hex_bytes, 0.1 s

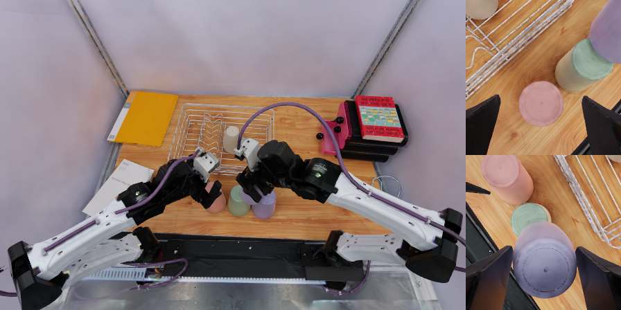R 52 637 291, -57 72 40, 58 0 82, 66. L -81 679 305, 63 55 55, 66 0 -75, 85. Camera 862, -1 86 52, 100 1 0

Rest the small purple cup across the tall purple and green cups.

8068047F98008008007A8800800800800800800000
